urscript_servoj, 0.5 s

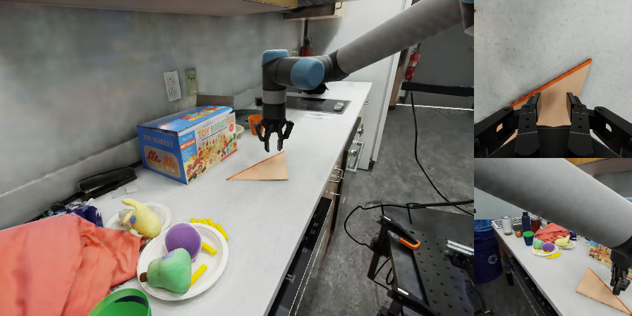R joints -219 -66 93 -116 -90 24, 569 -283 60, -1 1 -100, -89 -47 0, 33. Camera 422 457 402, 32 -83 -46, -94 -33 -5
servoj([-3.8167, -1.1522, 1.6181, -2.0294, -1.5711, 0.4116])
rq_move(155)

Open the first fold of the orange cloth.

servoj([-3.8694, -1.1481, 1.6301, -2.0477, -1.5705, 0.5430])
rq_move(154)
